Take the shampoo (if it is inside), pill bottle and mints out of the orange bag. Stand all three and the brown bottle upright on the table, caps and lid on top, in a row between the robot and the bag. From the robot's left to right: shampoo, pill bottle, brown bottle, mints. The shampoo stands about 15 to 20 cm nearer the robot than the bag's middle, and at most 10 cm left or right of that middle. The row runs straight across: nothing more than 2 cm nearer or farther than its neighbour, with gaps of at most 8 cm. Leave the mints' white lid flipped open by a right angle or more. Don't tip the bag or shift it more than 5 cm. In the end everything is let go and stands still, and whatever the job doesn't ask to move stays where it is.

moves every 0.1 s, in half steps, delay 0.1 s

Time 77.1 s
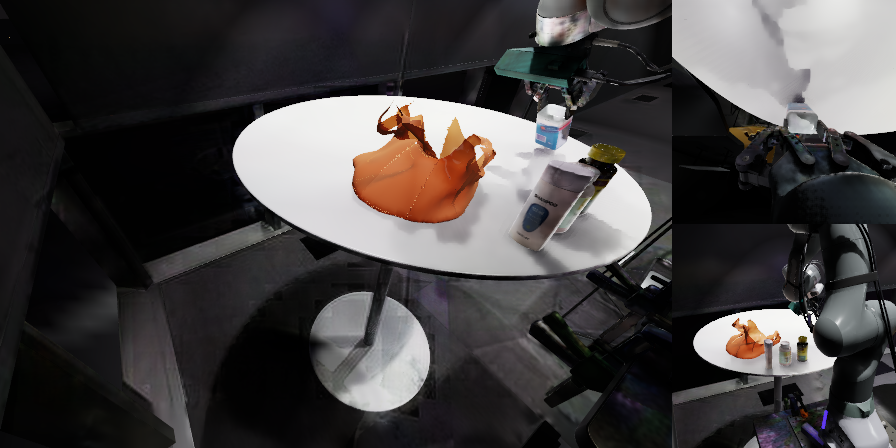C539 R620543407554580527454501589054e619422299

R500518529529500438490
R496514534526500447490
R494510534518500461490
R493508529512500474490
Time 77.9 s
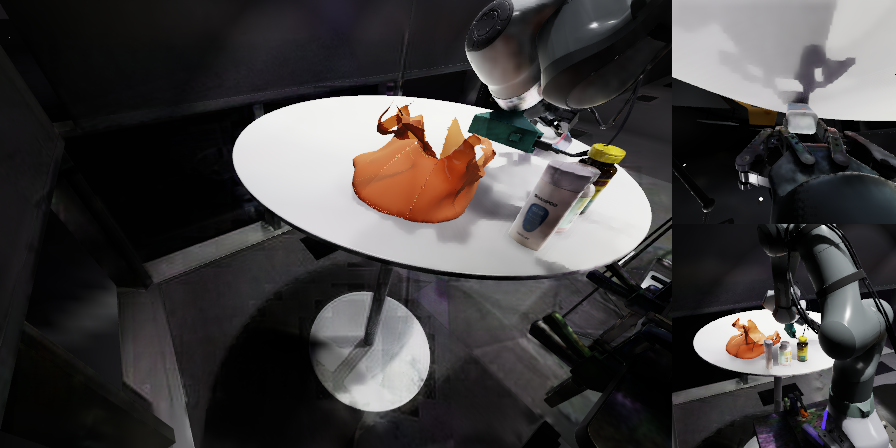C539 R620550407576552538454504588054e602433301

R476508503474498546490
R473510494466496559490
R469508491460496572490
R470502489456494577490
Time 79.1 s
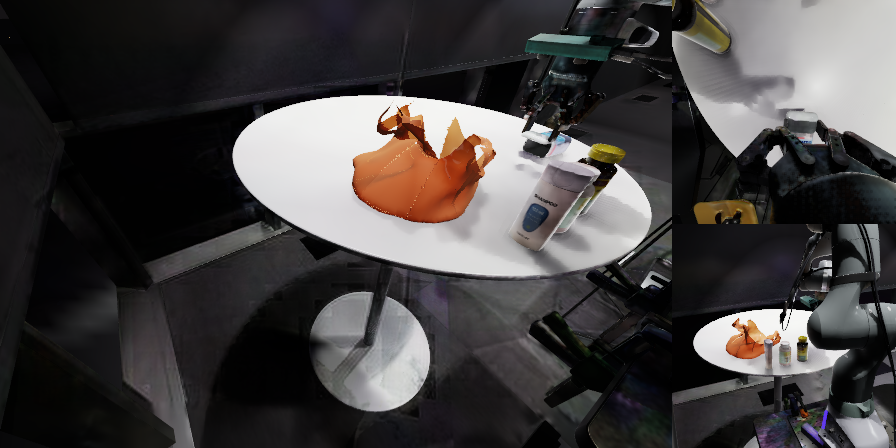C539 R613554403490599493451501587054e634423309

R473492521475500557490
R481498521481502544490
R481498523489500530490
R478496525494498521490
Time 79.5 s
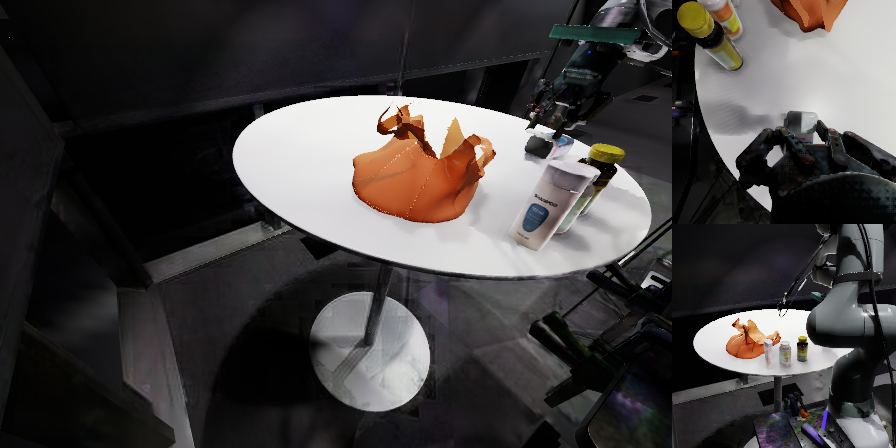C539 R613553402468593482453501588054e640425314

R476496524497498516490
R476496524500498515490
R476496524500498513490
R479496523500498513490
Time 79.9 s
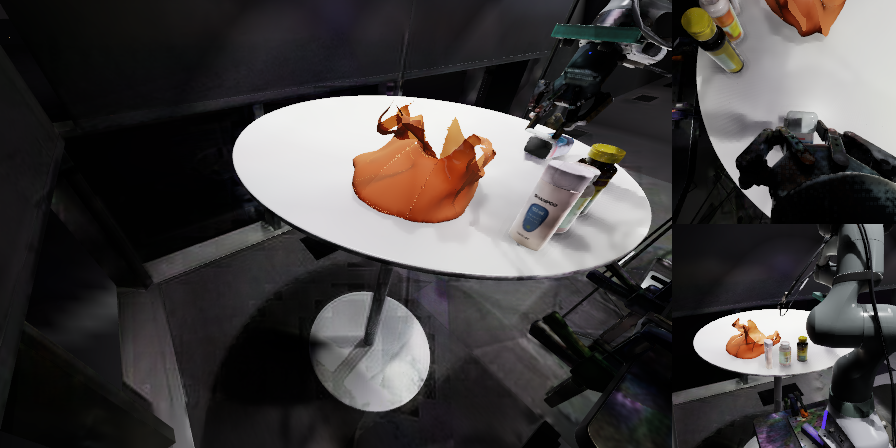C539 R613553402464591480454501589054e641426316

R485498523501498511490
R492498519500498506490
R498498512
R500498506
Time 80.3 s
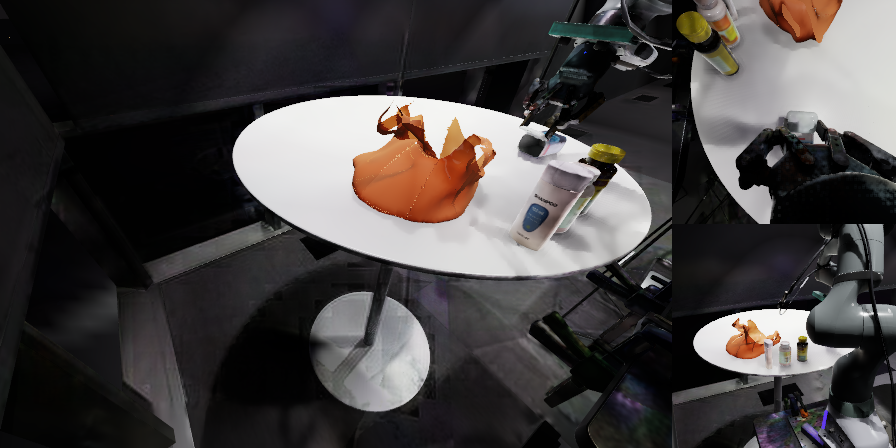C539 R611553404460589480453499588054e641428318

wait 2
R499500496
R501500496
R501500496
R501500496
R501500496
R501500496
R501500496
R501498496
R501500496
R501500496
R501500496
R501500496
R501500496
R501500496500500500533
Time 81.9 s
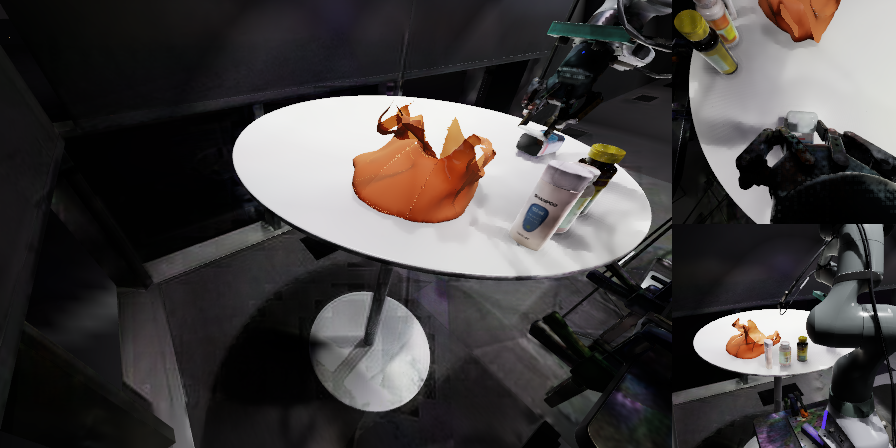C539 R610553405459589480452498588054e641429319

R501500496500500500533
R501498496500500500533
R501498498500500500524
R502496501502500501514
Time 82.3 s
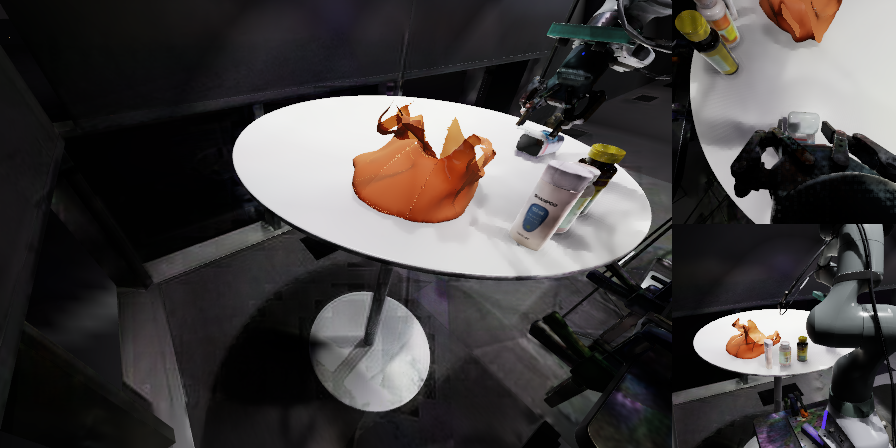C539 R610553405459589479452499588076e641429318

R501494502502500501505
R501496502
hold
hold
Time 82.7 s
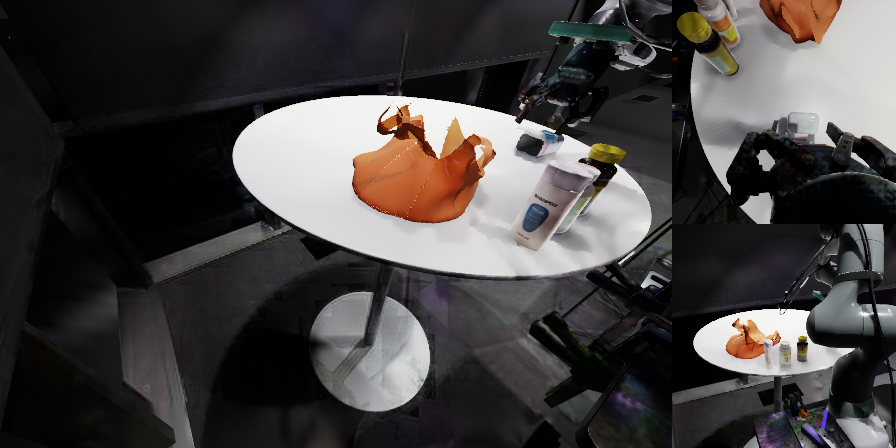C539 R610552405459589479452499588086e641428318

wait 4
R502508501504502495500
R502514501506502487500
R515526505515506469500
R527534506521508450500
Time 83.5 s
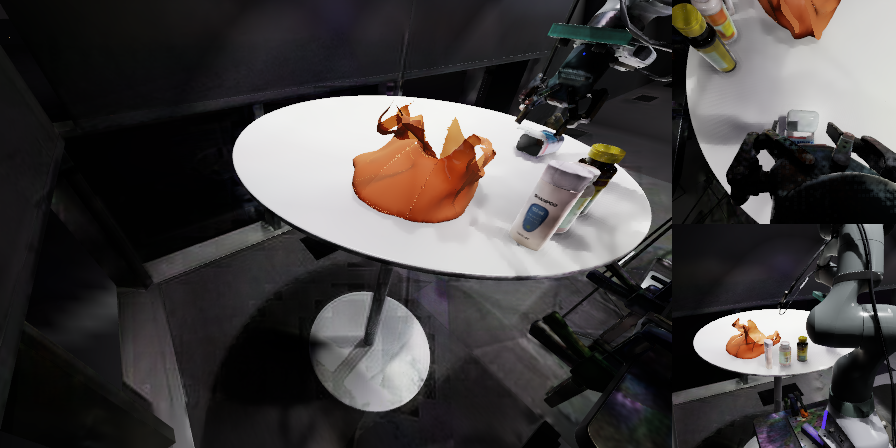C539 R611554406461591483453497588086e640428317

R539532510529510429500
R542528513535512419500
R539518516539510418500
R536514519538510422500
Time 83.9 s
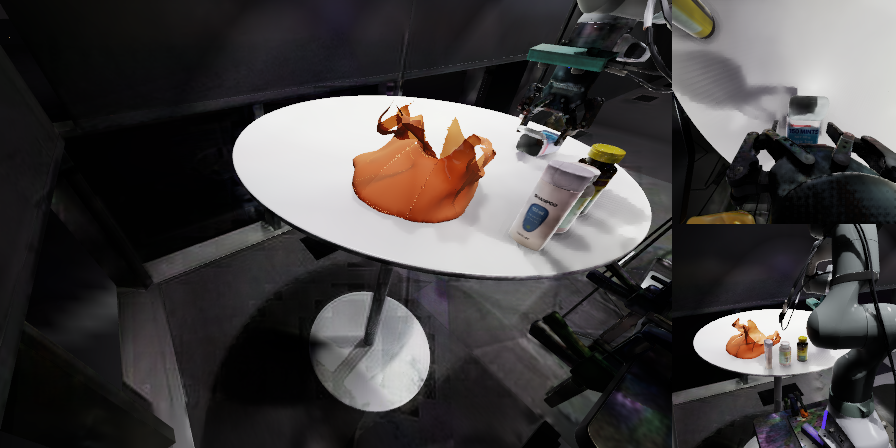C539 R618560409495600498455499589086e633427314

R530510517535506433500
R529508521530504442500
R520510518521500458500
R511512518515498469500
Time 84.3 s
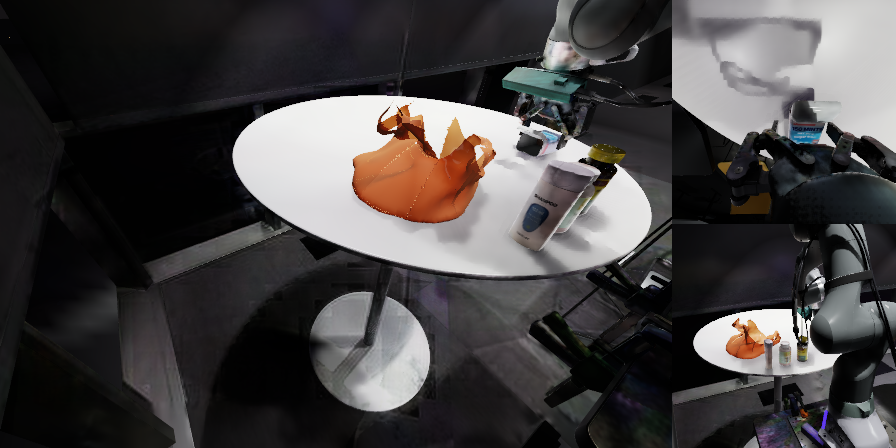C539 R622561409528595514456500590086e621427309

R508510517510500480500
R508506517506500487500
R506504516505502491500
R506502516504502493500
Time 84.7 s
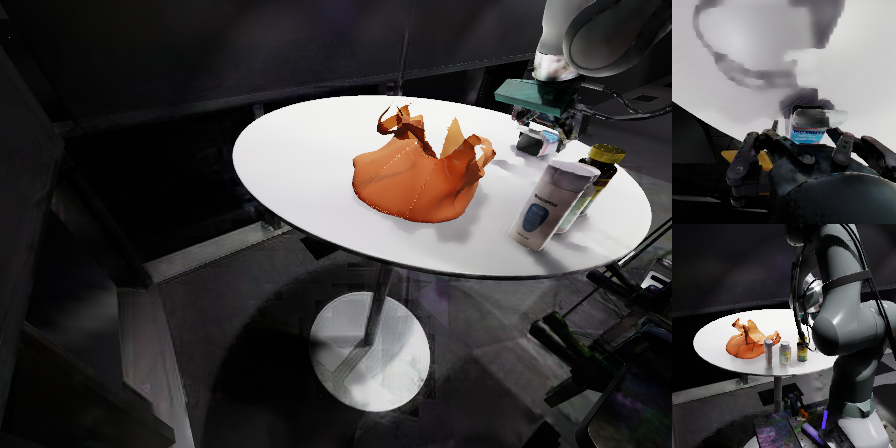C539 R622562409536592517455501589086e617428309

R503502518504502495460
R501502517504500495460
R499502516504500495460
R498502514503500497460
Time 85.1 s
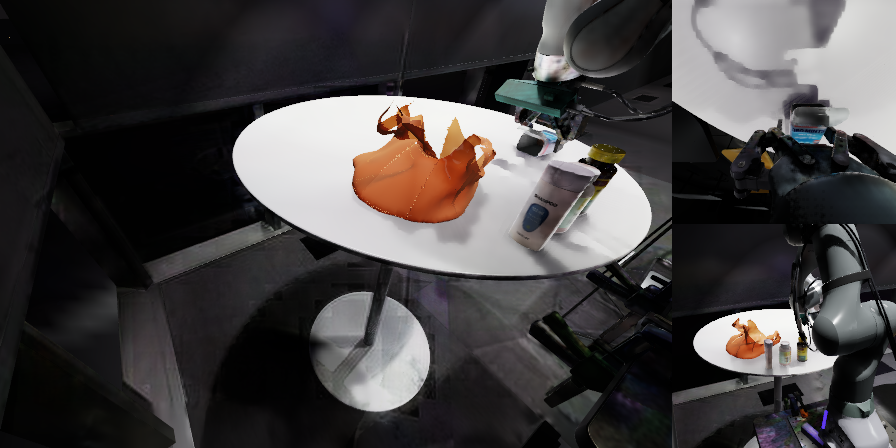C539 R623562410536591517455501589072e617429309

R500502508503500497460
R501504504501500498460
R499504502500500500460
R500504500500500500460
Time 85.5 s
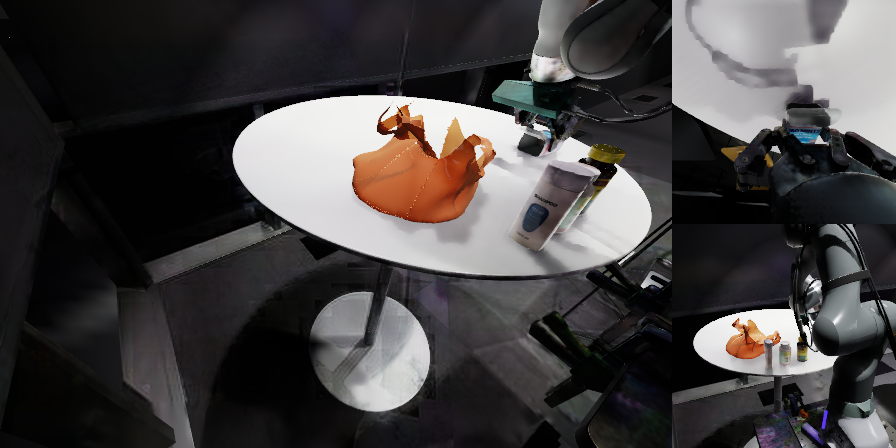C539 R623562411538591519455500589058e616429309

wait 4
R505480497
R509456497
R505434476492492512490
R497412453482484526490
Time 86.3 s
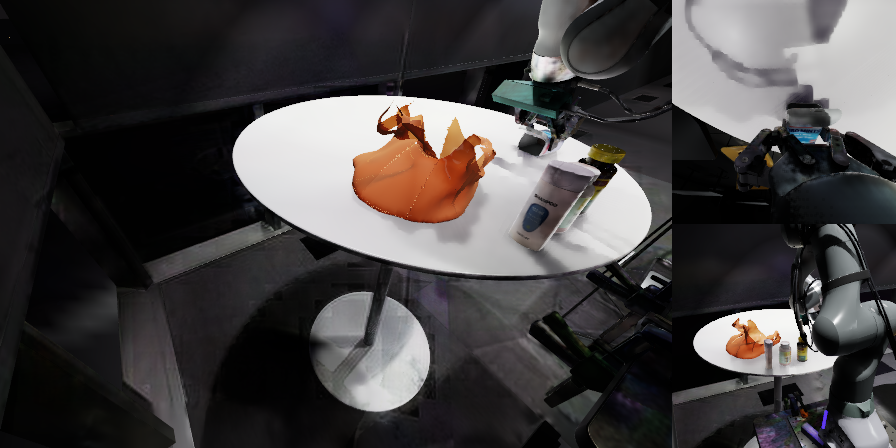C539 R623561412538590519455500589058e617429309

R485412423468476551490
R475420394458470571490
R476430376451468581490
R478438370450468585490
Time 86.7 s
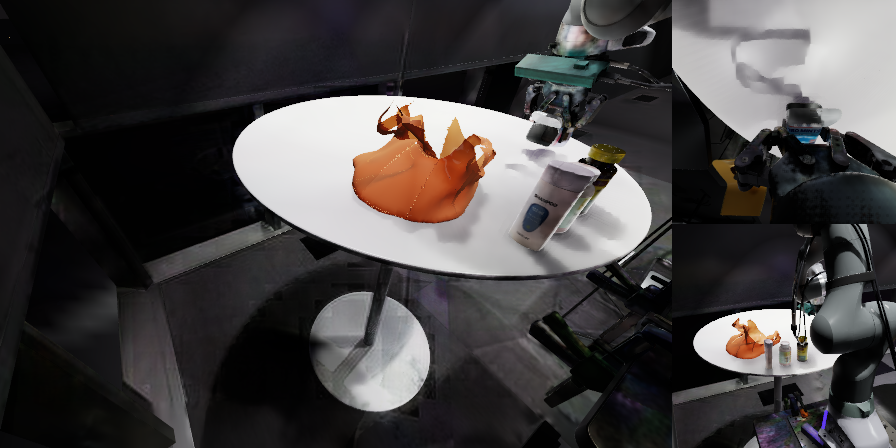C539 R622555405517598508448502586058e626423306

R475446365448470585490
R469450367448472583490
R464452370446474582490
R461450378444474582490
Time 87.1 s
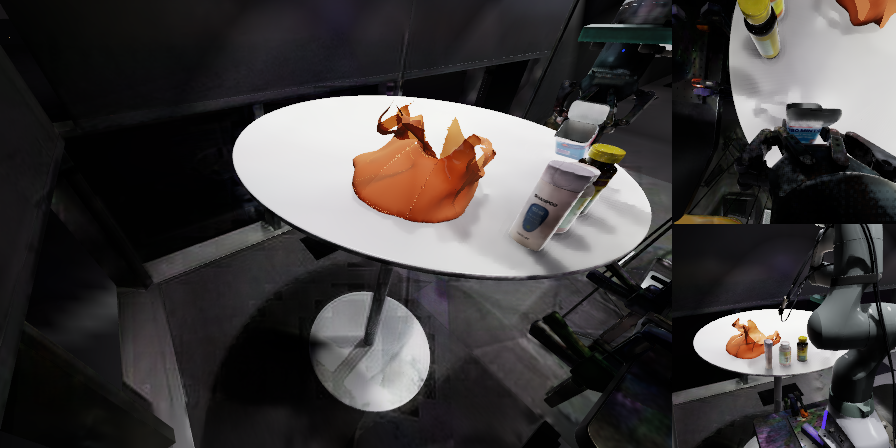C539 R622551386479595478438505579058e637419304

R462446390443474579490
R465446402441476578490
R468456417445478571490
R471464429447482566490
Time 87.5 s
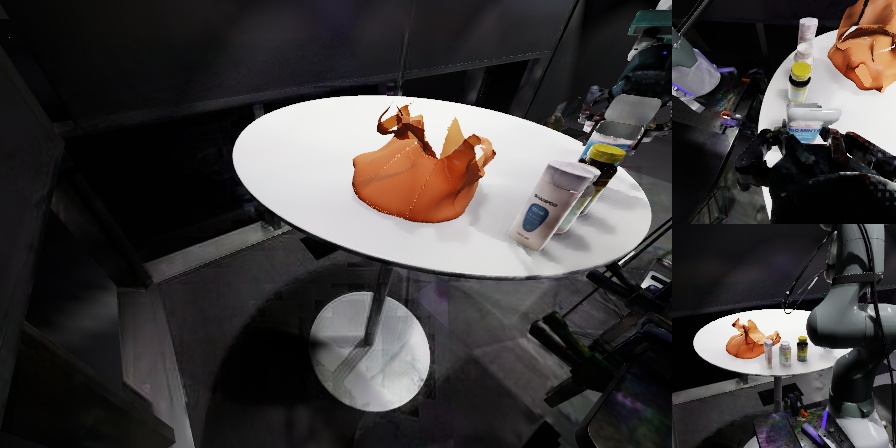C539 R619545366453571447429506570058e642422310

R474492453462486551490
R478512470475492541490
R479524487488496528490
R480524496494500519490
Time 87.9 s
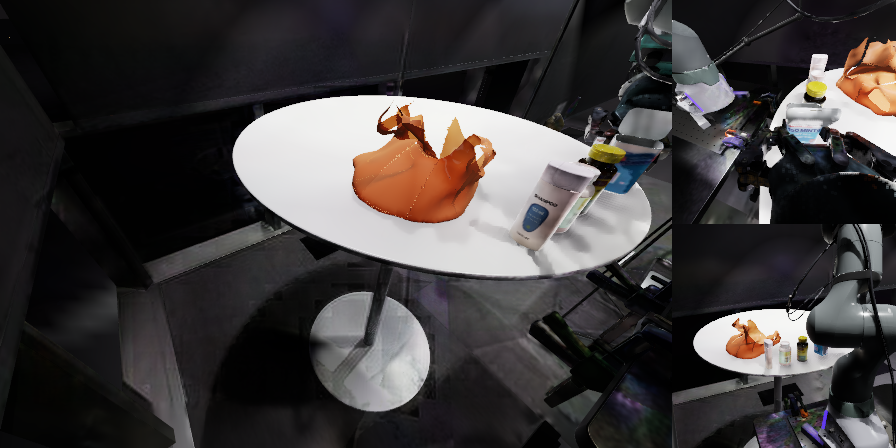C539 R618548356445547431423505564058e644430321

R482504505499500516490
R483486509502502515490
R484484512505502512490
R484484512505502510490
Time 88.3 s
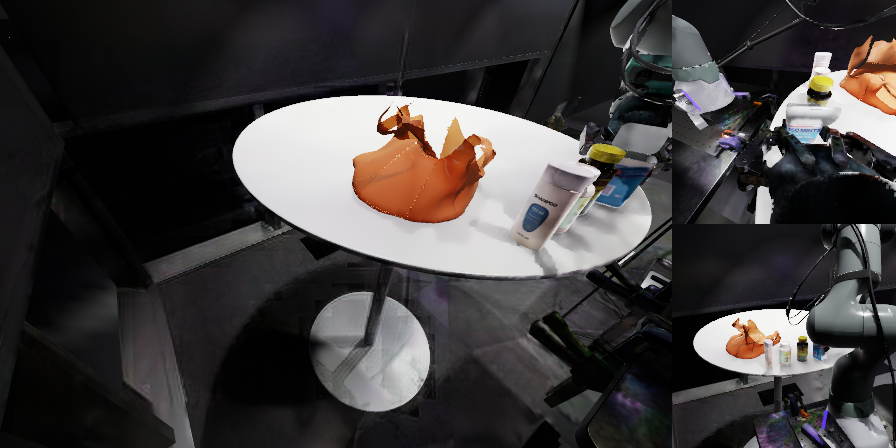C539 R618552355445543429423506563058e644434325

R484484512505502510490
R484484512505502510490
R486486511505502510490
R491486508504502507490
R497488503
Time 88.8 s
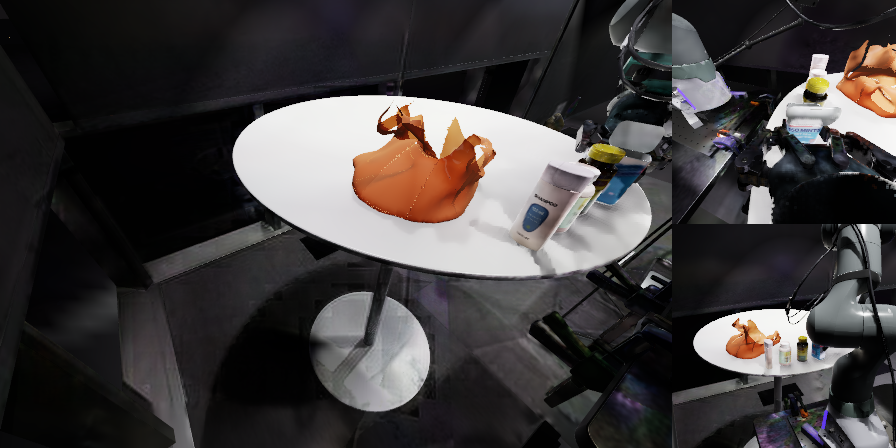C539 R616552356443543430423502564058e644434325

R500490500
R501490498
R499492496
R499492496
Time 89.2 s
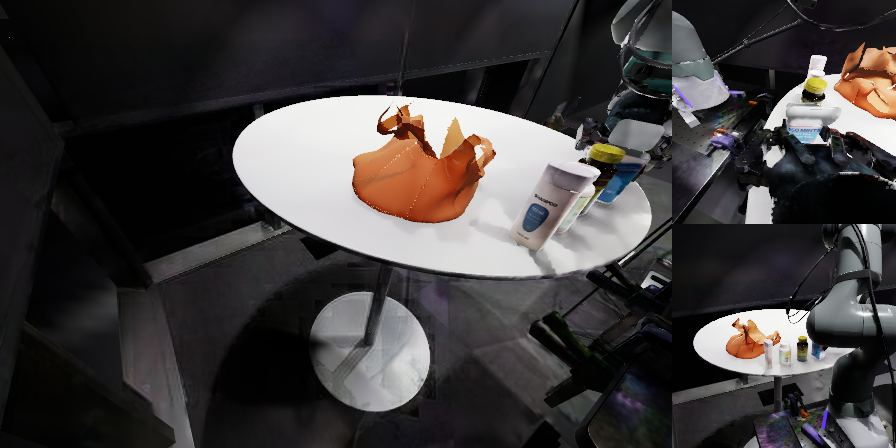C539 R616551357442542431423500564058e644434325

R499492496
R499494496
R499496496
R501498496
R501500496
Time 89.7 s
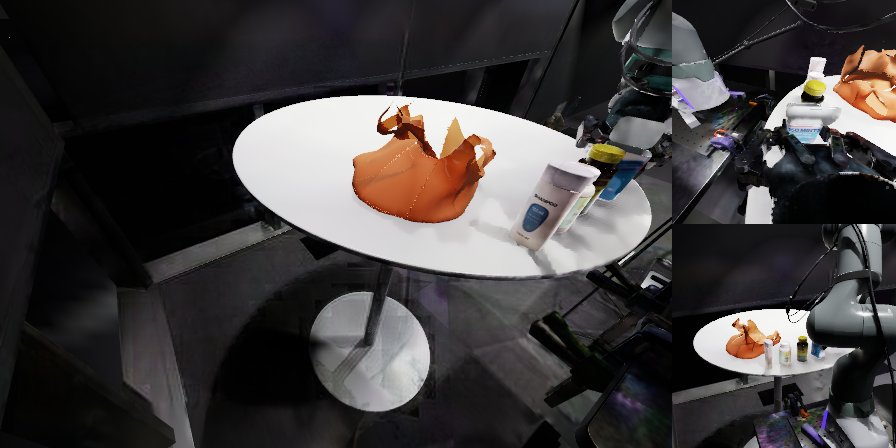C539 R616550357442542430423499564058e644434325

R501502496
R501502496
R501502496
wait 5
R501504502
R501508504
R501512504
R500516506499500496490
R502520507
R502524507
R502524507
R500524506
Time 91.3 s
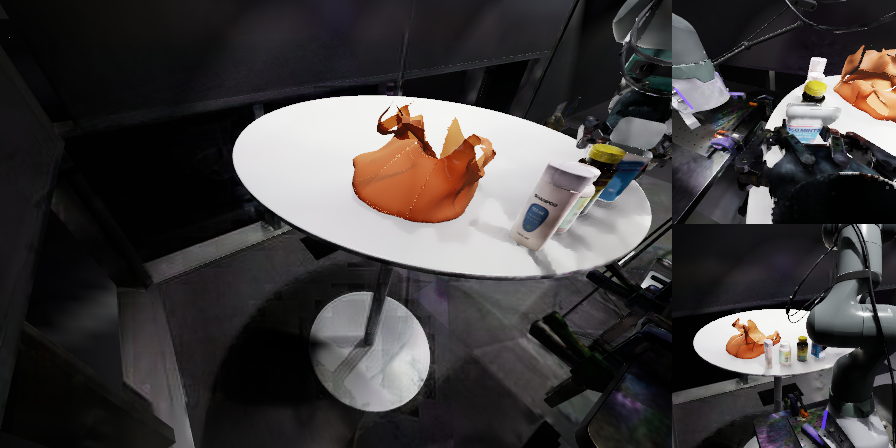C539 R616550356442542430423500564058e644434325

R500522506499500496523
R500520506499500496523
R500520506499500496523
R500520506501500496515
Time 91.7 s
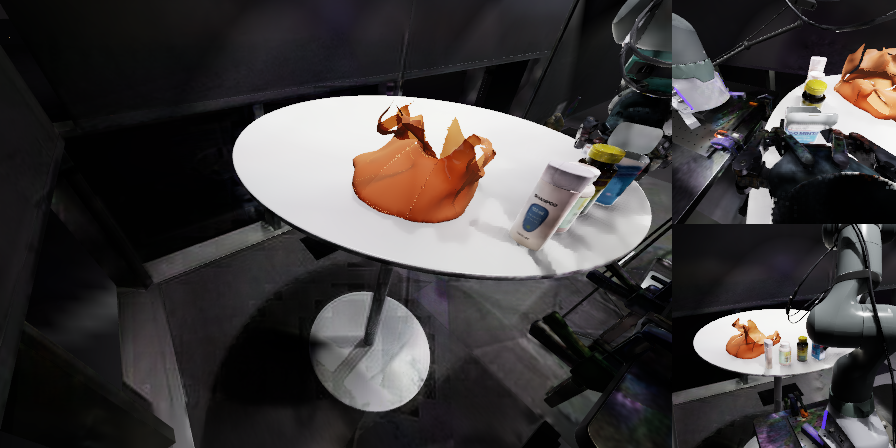C539 R616551356442542430423500564070e644434325

R500518506501500498506
R500516506
R498510506
R498506506
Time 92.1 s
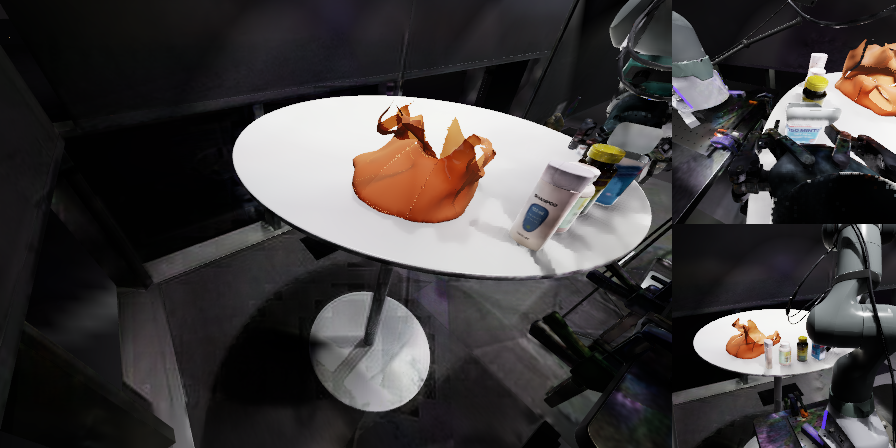C539 R616553356442543431424501565081e644435325

R498500506
R500498506
R501496504
hold
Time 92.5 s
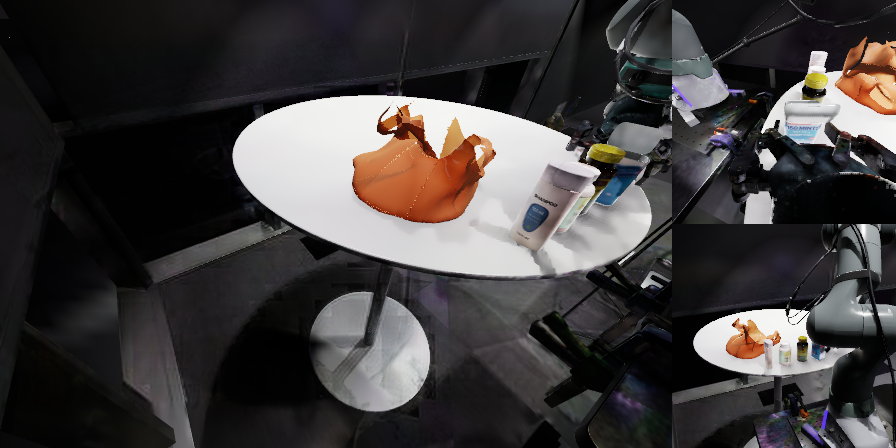C539 R616553357442543430423501564081e644436326

R509488513
R518478524
R533448550498498499500
R548420571497496497500
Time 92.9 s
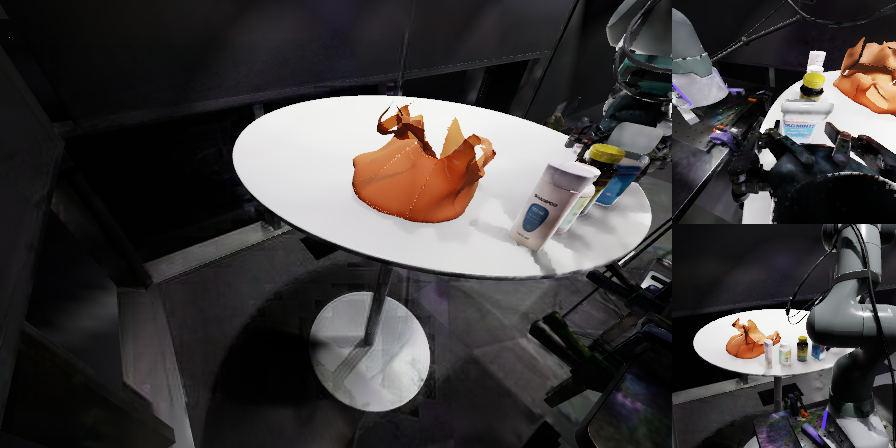C539 R616552360442544431423501564081e644436326

R551404574514482488500
R552398570529468479500
R530398555537462473500
R506392542540460472500
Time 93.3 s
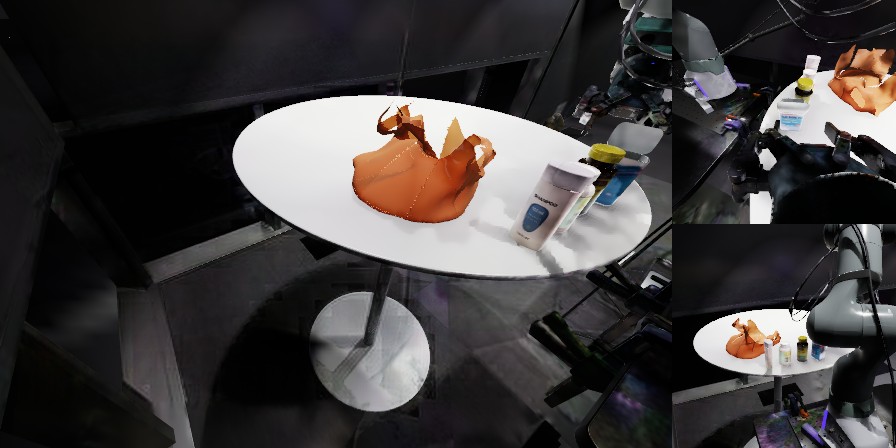C539 R623541371450552431419499559081e645434325

R488404526534466477500
R483420516527474481500
R493454504516484488500
R507480498509492492500
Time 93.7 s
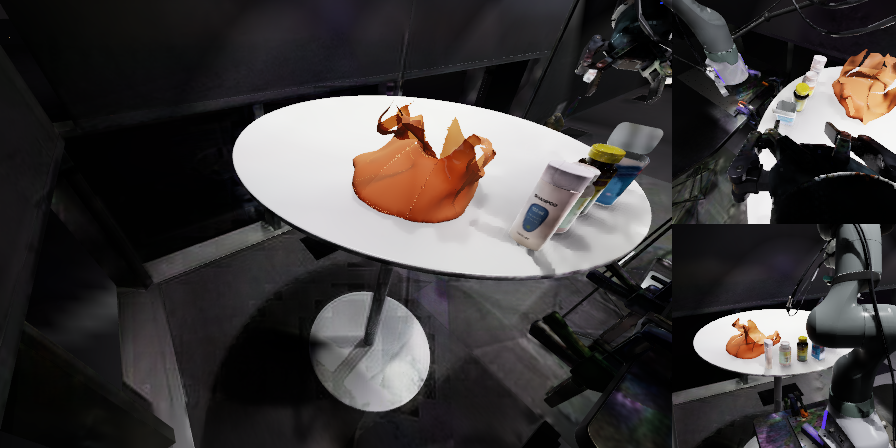C539 R620527377467568434410499544081e641427317

R516500496504496495500
R518506495
R516506494
R514504494
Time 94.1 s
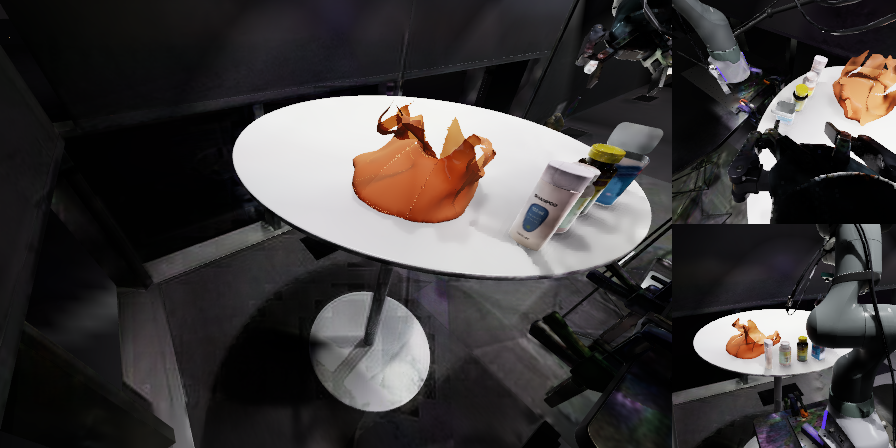C539 R619525378469570435409499542081e641426315

R511504493
R506502493
R502500494
R499498496
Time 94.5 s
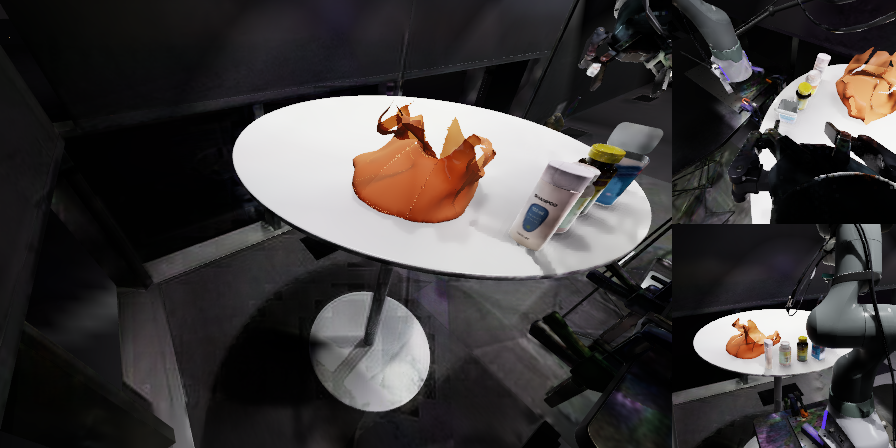C539 R621526377470570435409501542081e641426315

R499496496
R499496498
R499496498
R501496498
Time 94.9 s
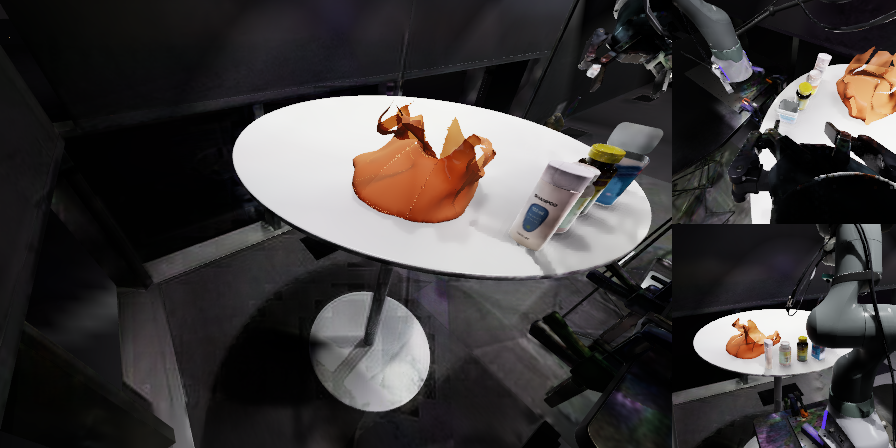C539 R621526377471570435409501542081e641426315

hold
hold
hold
hold
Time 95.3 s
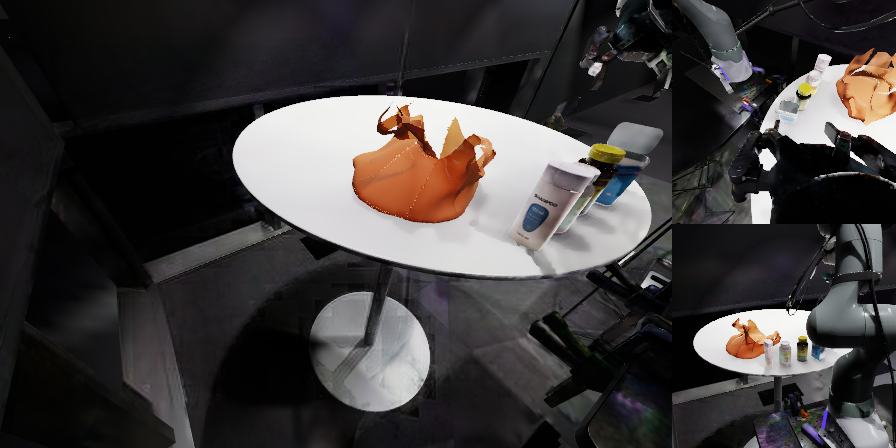C539 R621525377470570435409500542081e641425315

hold
hold
hold
hold
